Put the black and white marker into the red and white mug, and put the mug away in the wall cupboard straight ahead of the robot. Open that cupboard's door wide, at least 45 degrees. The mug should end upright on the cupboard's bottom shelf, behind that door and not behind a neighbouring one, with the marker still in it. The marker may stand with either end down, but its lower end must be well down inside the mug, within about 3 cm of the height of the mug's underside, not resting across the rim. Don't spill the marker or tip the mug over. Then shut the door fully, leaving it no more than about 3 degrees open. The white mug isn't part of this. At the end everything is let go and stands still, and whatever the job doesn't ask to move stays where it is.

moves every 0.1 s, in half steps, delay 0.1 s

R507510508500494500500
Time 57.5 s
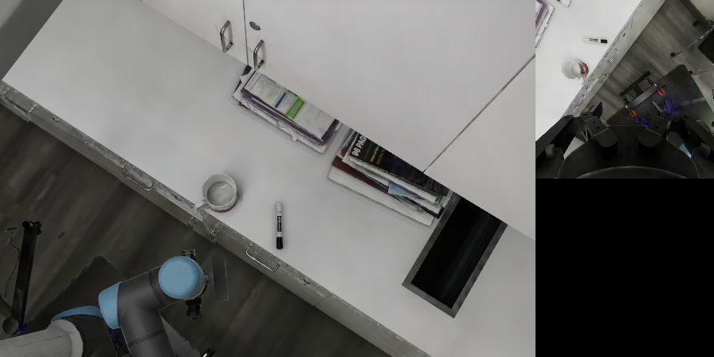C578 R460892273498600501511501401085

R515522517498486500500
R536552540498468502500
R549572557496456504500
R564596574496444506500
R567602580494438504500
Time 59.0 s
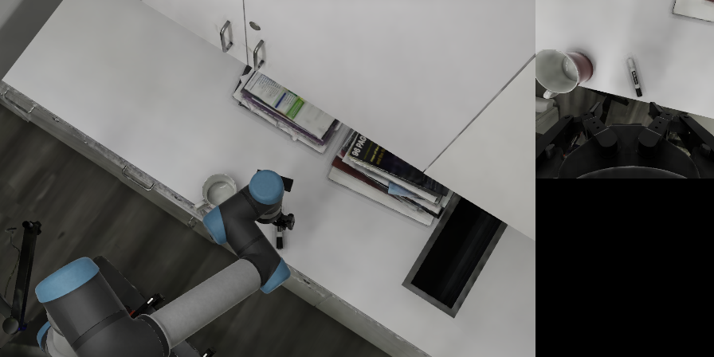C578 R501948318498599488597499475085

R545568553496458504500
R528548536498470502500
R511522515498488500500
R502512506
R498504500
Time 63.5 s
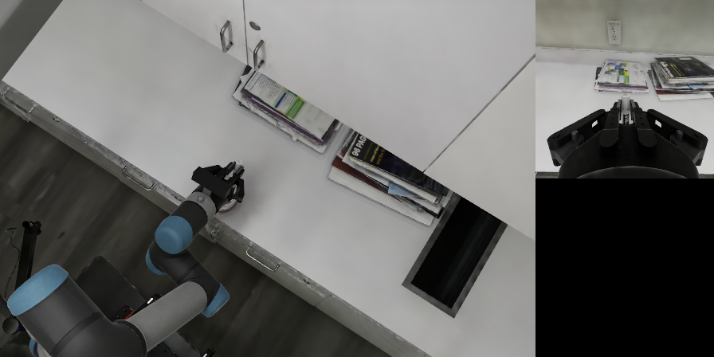C578 R480923349547557568584496446015

R477500511516508495490
R490500505508504498490
hold
hold
hold
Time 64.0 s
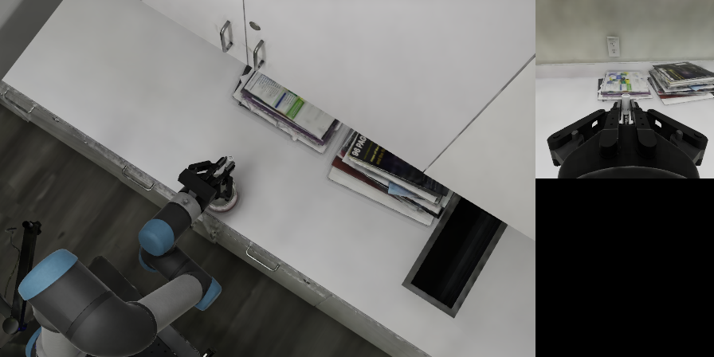C578 R476923351552547571581500441015

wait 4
R496508496
R494520494
R489552483
R485574479
R482588473
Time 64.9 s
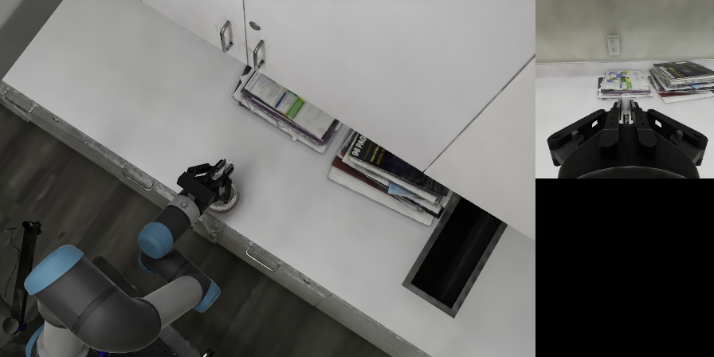C578 R475928350552546572581500441015

R483584475
R485572477
R487564481
R491548485
R495540488
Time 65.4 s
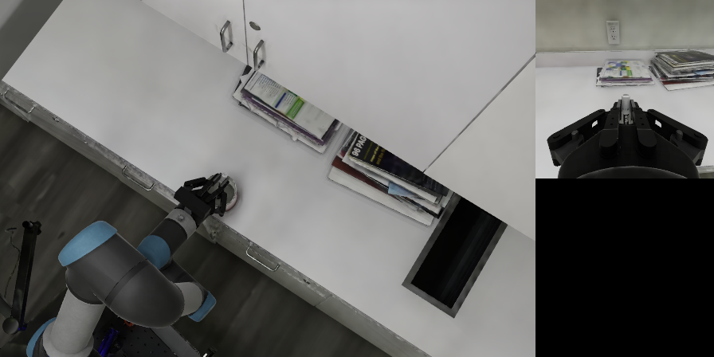C578 R471944345552546572581500441015

R498522494498500500527
R498514496498500500527
R500506498498500500527
R500506498498500502518
R500504498498500502506
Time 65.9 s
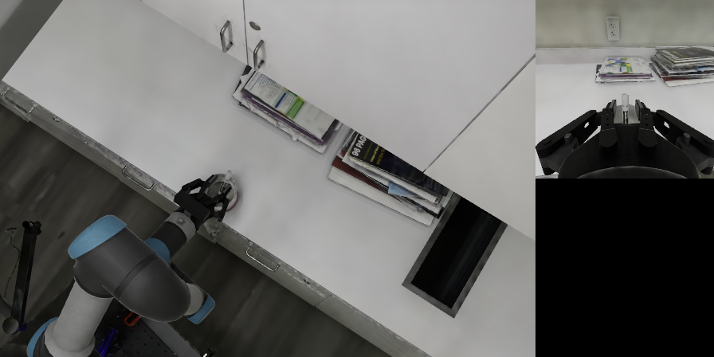C578 R471948344552547571581500441039

hold
hold
hold
R496486494
R493470490
R487436483
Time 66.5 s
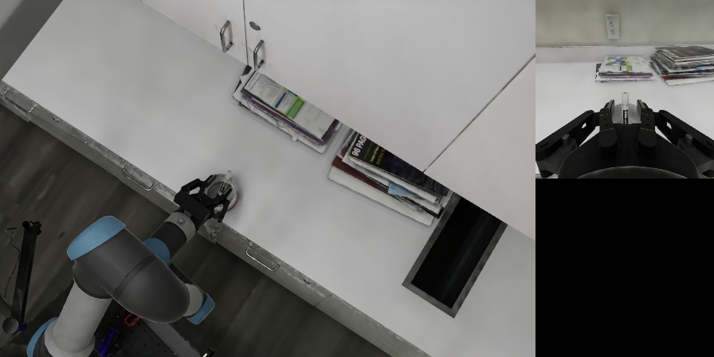C578 R470947343552548571581500441042

R485412479
R491386489502502498500
R498378502502506498500
R505364518502508498500
R507354522502508500500
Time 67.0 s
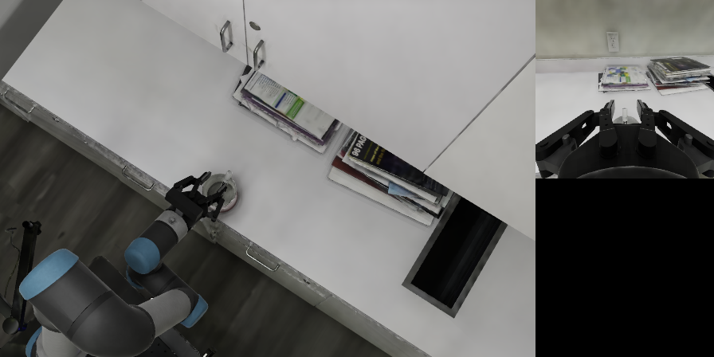C578 R469925341554547570579500439042

R510344527502508498495
R510344527502510498495
R508344529502510498494
R508346529502508500500
R508346529502508500500
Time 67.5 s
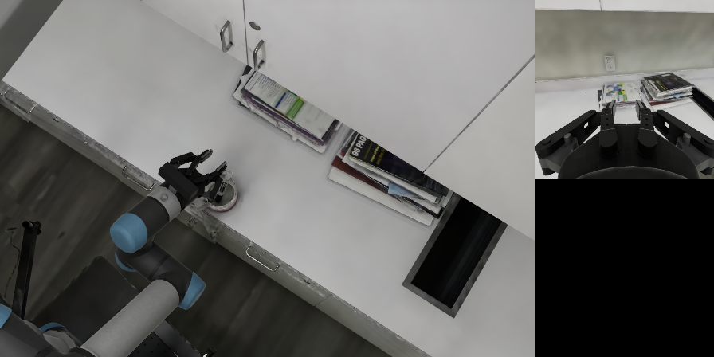C578 R471891347559546566575500434036

R508346527502508498500
R508346527502510498500
R508344527502510498500
R506354526500508500495
R505364524500508498495
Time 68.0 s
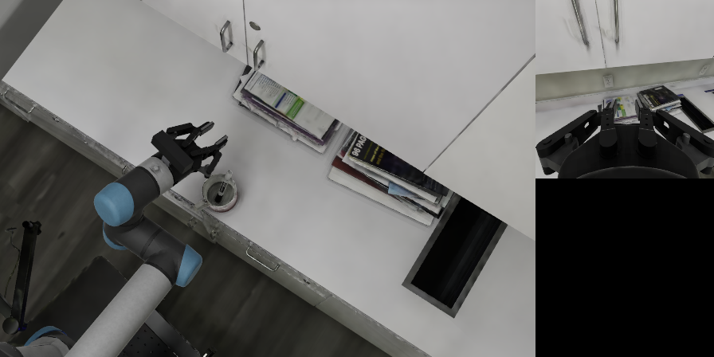C578 R474857353564545562570500428035

R503402518500506498495
R501430512
R500472506
R498488504
hold
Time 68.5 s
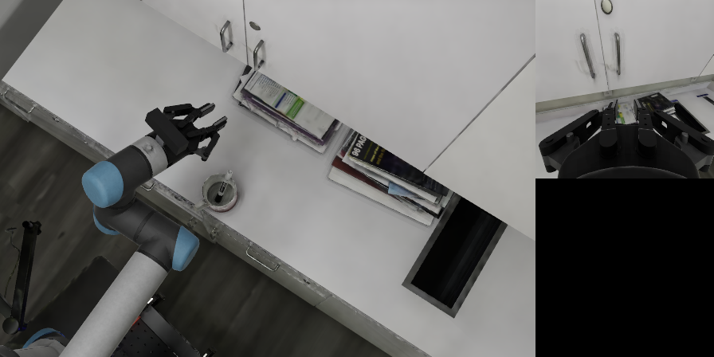C578 R475839356567544560567499426031

hold
hold
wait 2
R509496515500502502500
R520492529498504504500
R546484565494510508494
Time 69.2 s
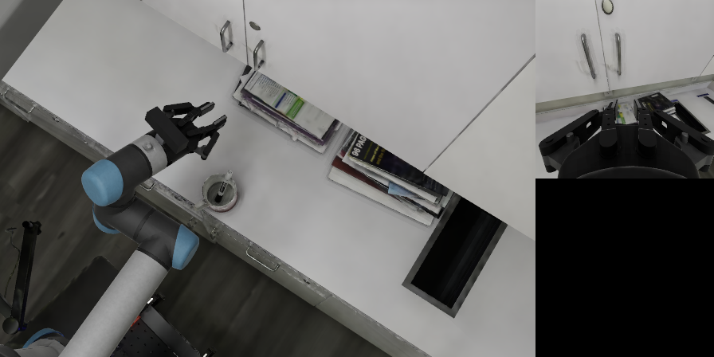C578 R476839357567545560567500426031

R563478590491512511494
R566478592491512511492
R555484576493510510500
R545494551496506506500
R541498543
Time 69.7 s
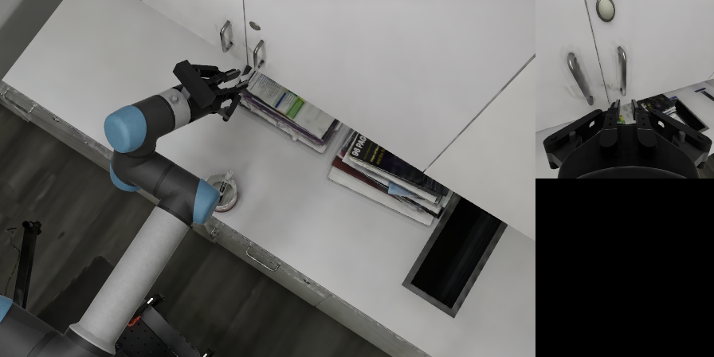C578 R488834374568553552561500420022

R536502528
R534502526
R523502513500500500489
R514502507500500500489
R506504500500500500490
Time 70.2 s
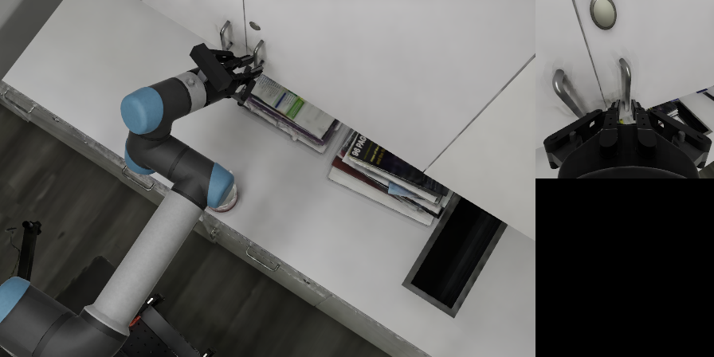C578 R495834380568553551560500420017

R504504500
R500502494500500500489
R497500488500500500488
R490500473500500500489
R484500465500500500491
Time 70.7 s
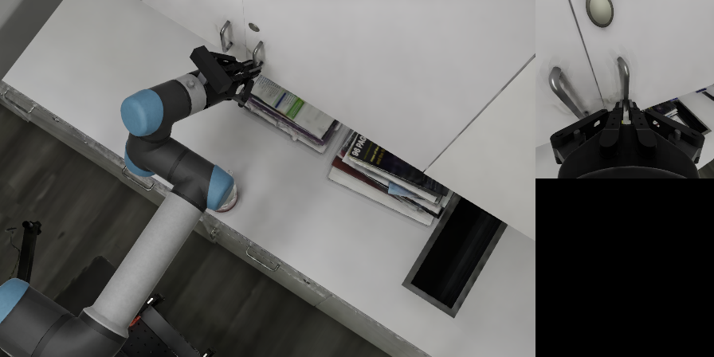C578 R494835379568553551560500420009

R477500449500500500491
R476500440500500500491
R474500432
R476500432
R478500431
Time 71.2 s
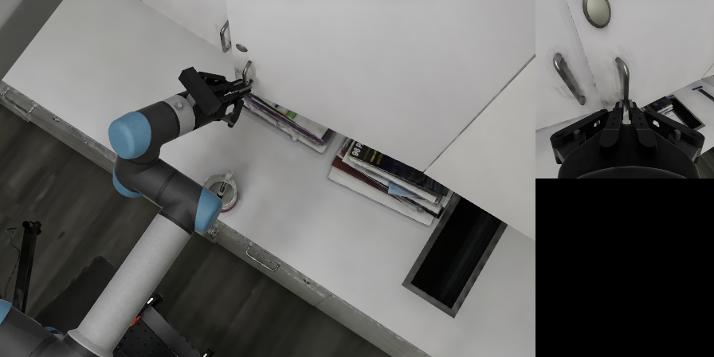C578 R489835367568553551560500420009

R482500431
R484500431
R484500429
R488500429
R490500427
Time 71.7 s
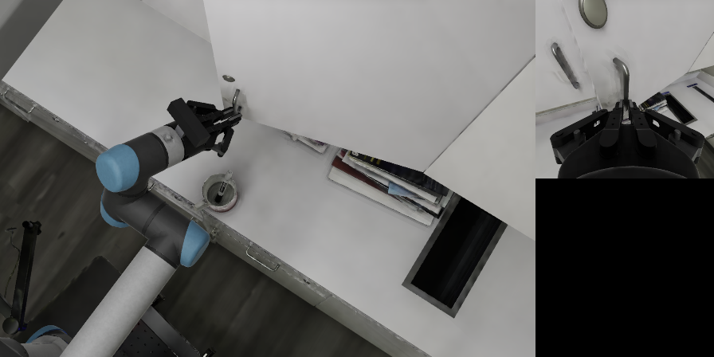C578 R484834352568553551560500420009

R494500438
R495500444
R498500462
R500500472
R503500486
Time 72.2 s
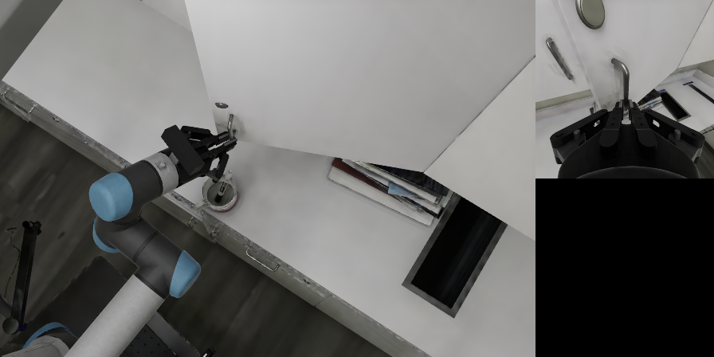C578 R482834341567553551560500420009

R503500490
R504500494500500500514
R504500494500500500513
R504500494500500500513
R500500496500500500505
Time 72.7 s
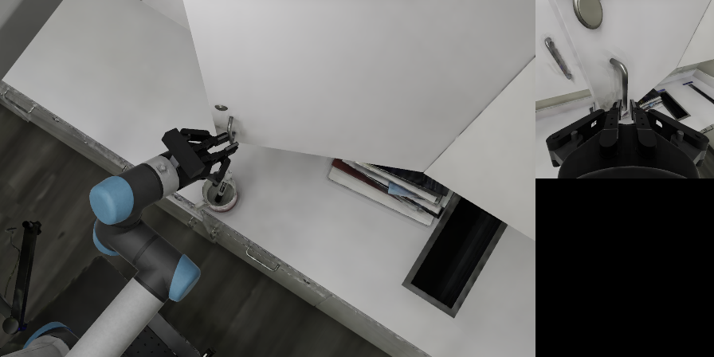C578 R483835340567553551560500420020

hold
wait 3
R490500493
R481500485
R455500489500508500500
R434502498500514500500
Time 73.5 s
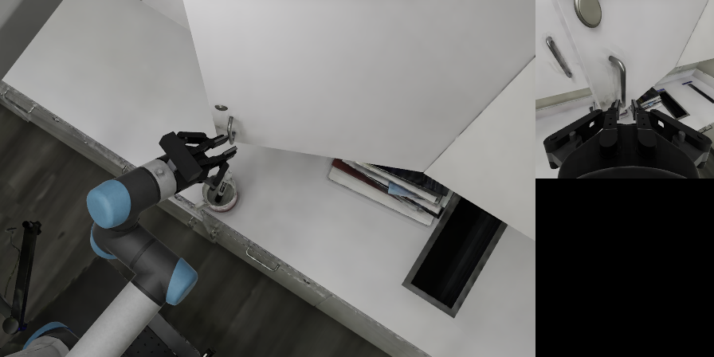C578 R481835338568553551560500420022

R416504535500528500514
R416508563500538500514
R442508599500542500531
R471510610500538498519
R503508618500534500532
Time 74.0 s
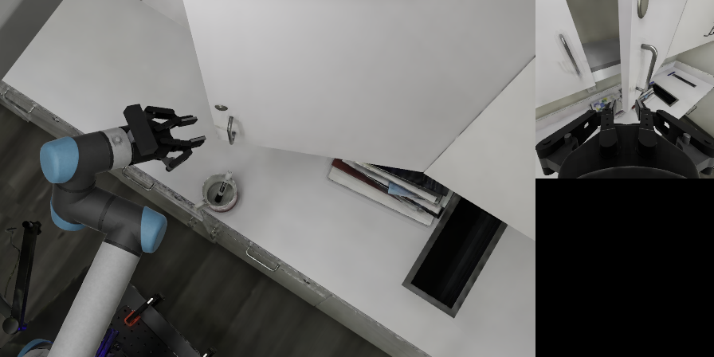C578 R466836349578553533538500408042

R513510619500532500519
R535510590500524500522
R548512561500518500511
R549510521500508500507
R540506504
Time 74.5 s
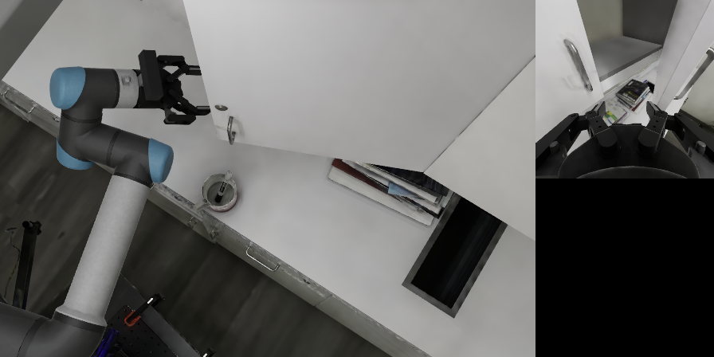C578 R472837369583553516519500402075

R521506489
R509502485
R499502478
R498500474
R494502460500496500500
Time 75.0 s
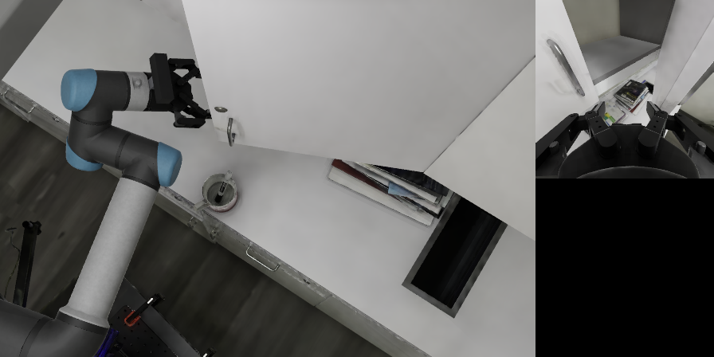C578 R476839366583553516519500402075

R493502447
R489506423500492500500
R488508409500492500500
R491512387500488500500
R495510379500488500500
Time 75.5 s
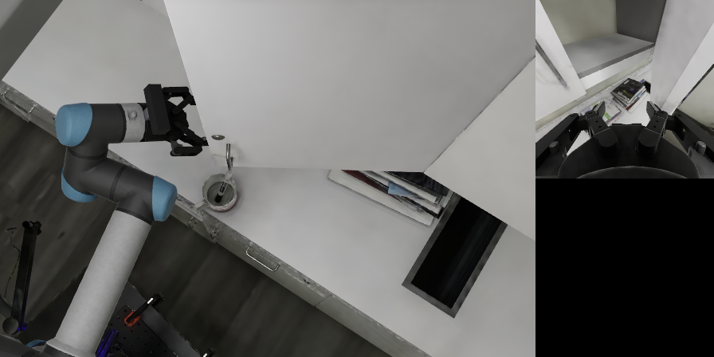C578 R473840350582554520524499403075

R502512372500488498500
R504510374502488498500
R512512372502488500500
R518512373500488500500
R528512375500488500500
